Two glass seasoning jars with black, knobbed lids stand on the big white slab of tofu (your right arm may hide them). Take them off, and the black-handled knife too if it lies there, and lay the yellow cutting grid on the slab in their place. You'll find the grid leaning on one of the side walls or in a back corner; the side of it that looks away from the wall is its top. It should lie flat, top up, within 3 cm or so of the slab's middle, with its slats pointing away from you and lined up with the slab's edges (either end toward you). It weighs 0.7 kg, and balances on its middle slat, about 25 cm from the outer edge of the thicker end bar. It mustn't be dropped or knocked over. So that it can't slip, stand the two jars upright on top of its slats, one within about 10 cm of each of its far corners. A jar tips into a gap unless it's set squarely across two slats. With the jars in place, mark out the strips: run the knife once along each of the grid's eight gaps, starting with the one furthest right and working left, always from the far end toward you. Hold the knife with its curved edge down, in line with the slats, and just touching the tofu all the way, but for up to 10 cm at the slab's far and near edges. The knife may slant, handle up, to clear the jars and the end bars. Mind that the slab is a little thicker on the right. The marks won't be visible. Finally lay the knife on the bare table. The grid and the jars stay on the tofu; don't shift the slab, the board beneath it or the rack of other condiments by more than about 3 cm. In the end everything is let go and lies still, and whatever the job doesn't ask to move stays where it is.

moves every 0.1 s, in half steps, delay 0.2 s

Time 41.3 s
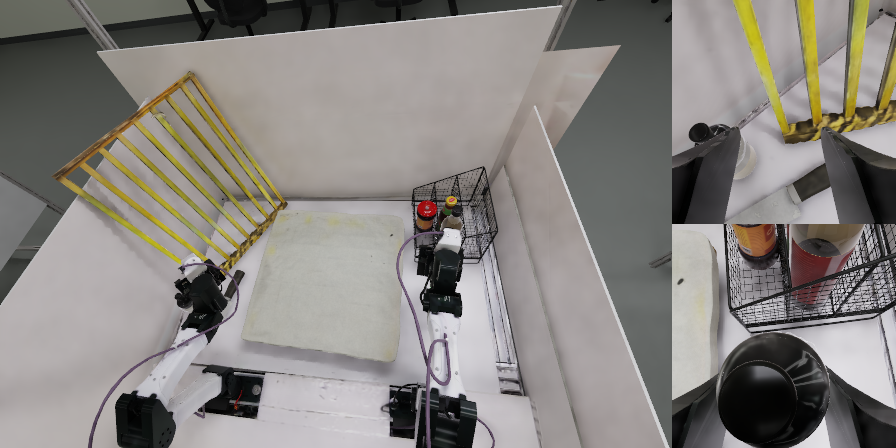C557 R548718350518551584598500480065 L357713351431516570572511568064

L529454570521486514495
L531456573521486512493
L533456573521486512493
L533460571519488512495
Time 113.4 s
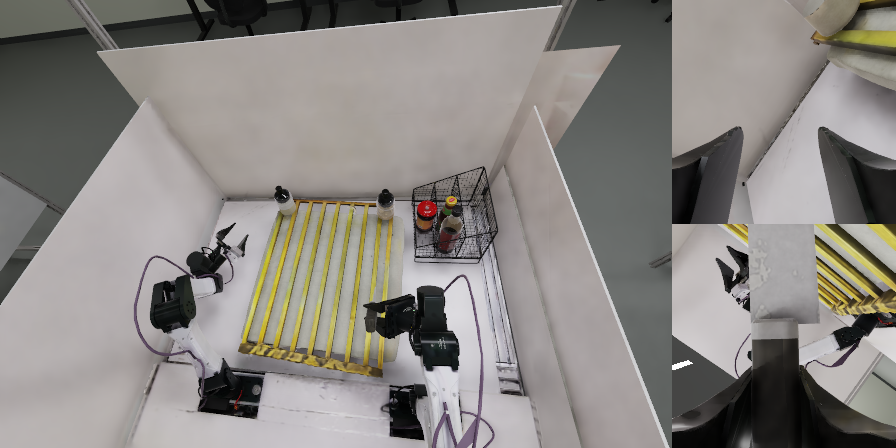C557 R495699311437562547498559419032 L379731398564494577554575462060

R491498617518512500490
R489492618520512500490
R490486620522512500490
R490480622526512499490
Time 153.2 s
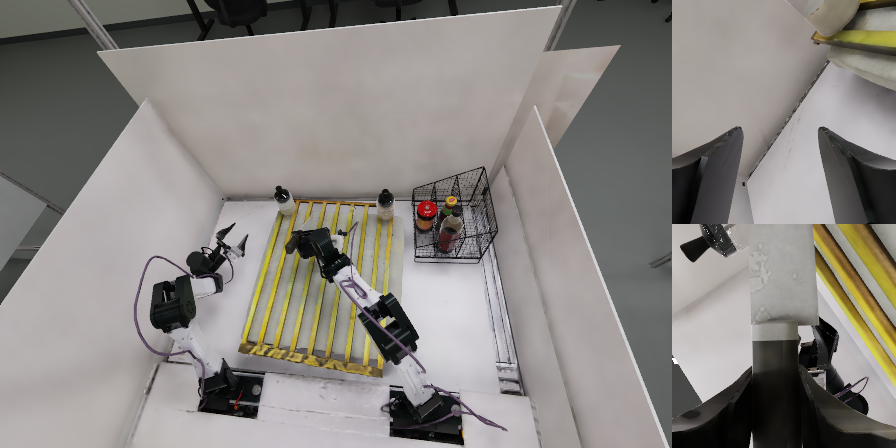C557 R436716378446543573491583445032 L379731398564494577554575462060

R498490516499500506490
R498484518501500508490
R498480520501500508490
R498478520503500508490
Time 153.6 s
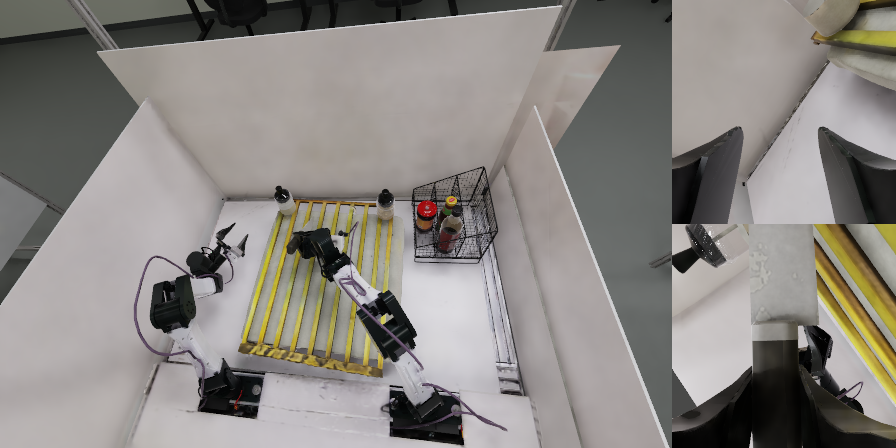C557 R436720379447545572492582443032 L379731398564494577554575462060

R496472518505500510490
R494464517505500510490
R491460513505500510490
R493458513505498510490
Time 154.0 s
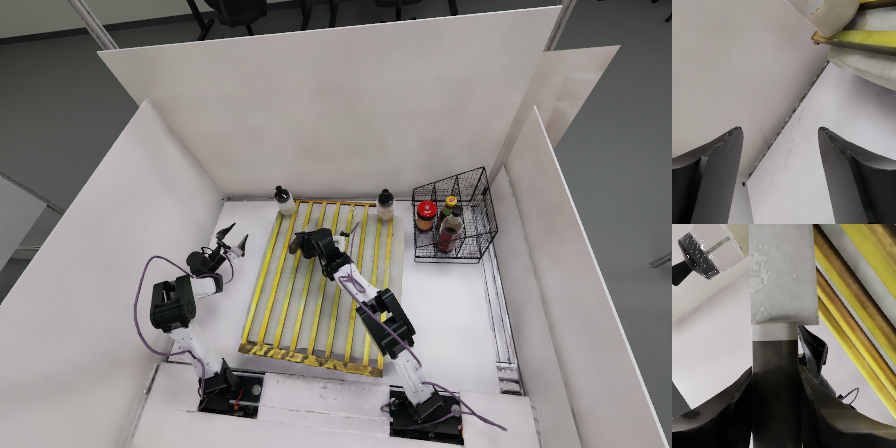C557 R437723381448546572493581442032 L379731398564494577554575462060

R493458511505498510490
R493460511505498510490
R495464511505500508490
R497478506503500506490
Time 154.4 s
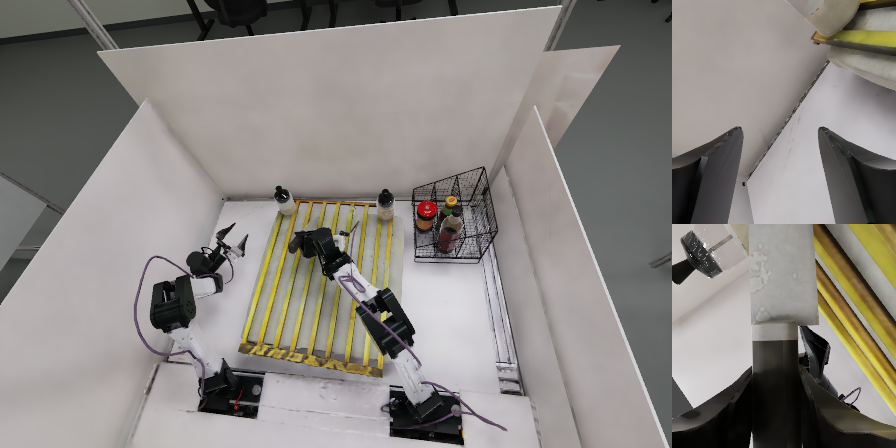C557 R437721382447544572491582443032 L379731398564494577554575462060

R498492502
hold
hold
hold
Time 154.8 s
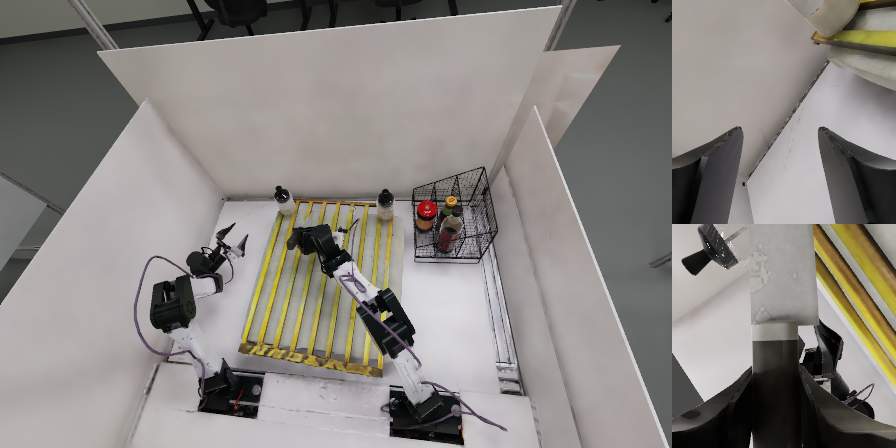C557 R436717382445542572489582444032 L379731398564494577554575462060

R506530499500504498490
R510558499498506498490
R508572501498506498490
R508588497496506496490
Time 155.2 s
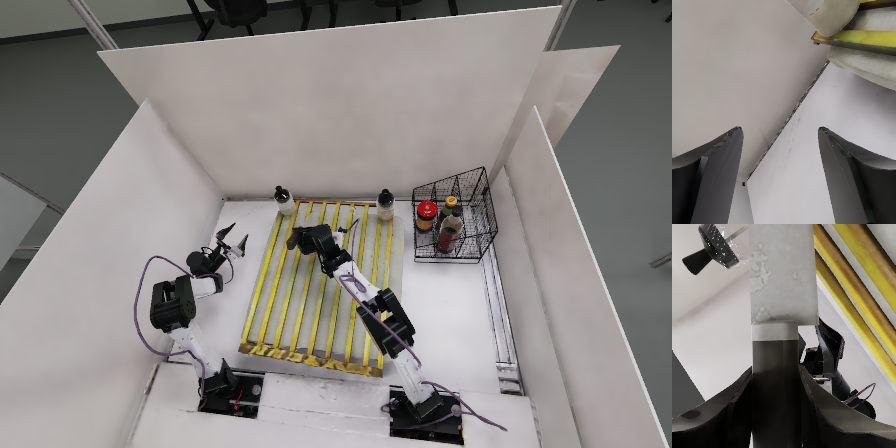C557 R436717383445540573488583446032 L379731398564494577554575462060

R509594493491506493490
R513588487489506491490
R512538477495506494490
R509508469499506494490
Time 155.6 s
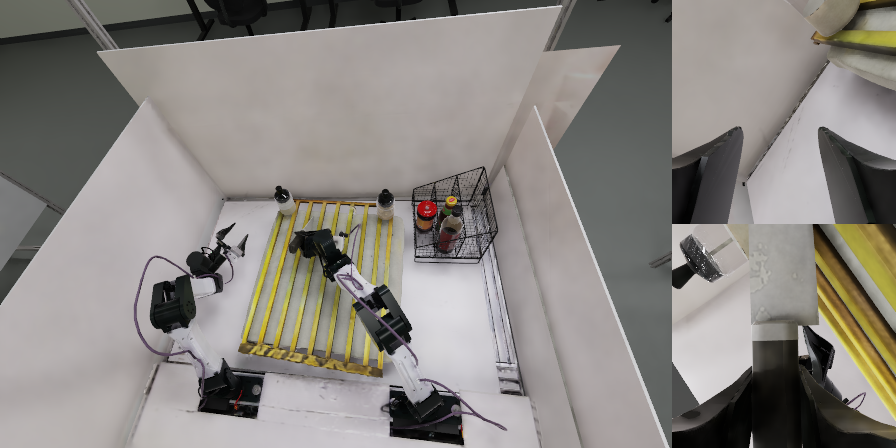C557 R436725383445540573487583445032 L379731398564494577554575462060

R502510441497506492490
R498514416495504490490
R493516404495502490490
R488518395495498490490
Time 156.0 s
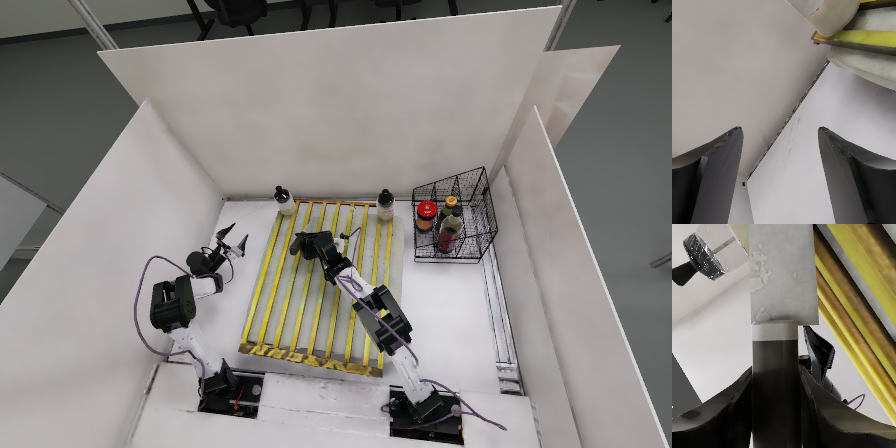C557 R436726379446538575486584448032 L379731398564494577554575462060

R490522395495498490490
R494524392495500490490
R495526388493500491490
R495526386495500490490
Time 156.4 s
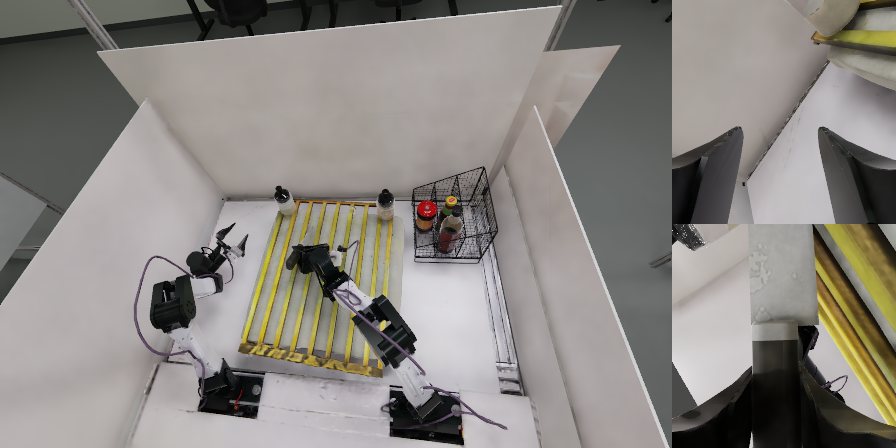C557 R434726366446539575489585448032 L379731398564494577554575462060

R497528390495498490490
R499528392497498490490
R501526391497498490490
R504526393497498490490
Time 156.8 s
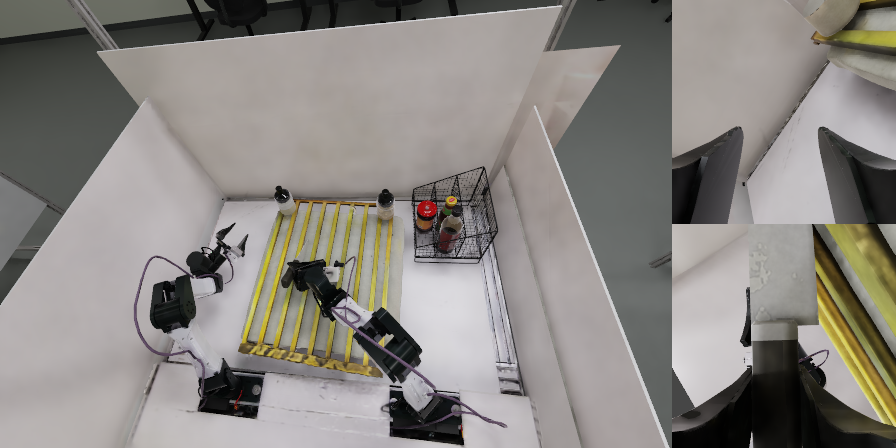C557 R431727351445538574491586449032 L379731398564494577554575462060

R505526391499498490490
R506528393499496490490
R508528397501496490490
R510528397499496488490
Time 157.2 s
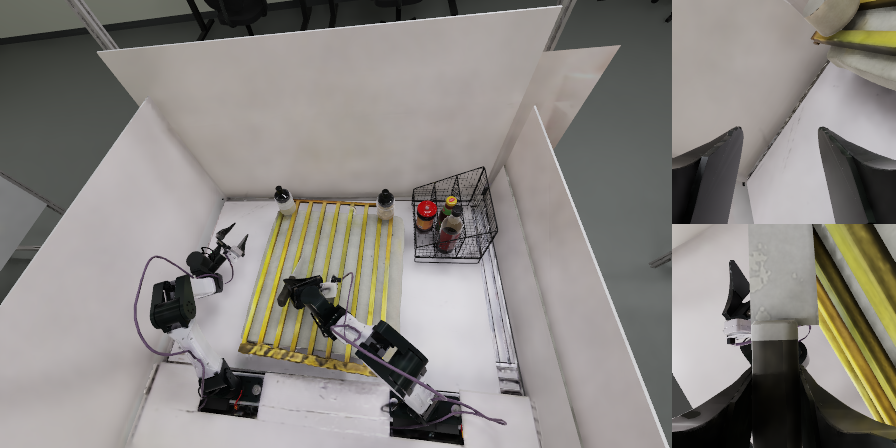C557 R429727337442537573494587451032 L379731398564494577554575462060

R512530394499494486490
R514532396498494484490
R520542400496494478490
R527552403493496475490
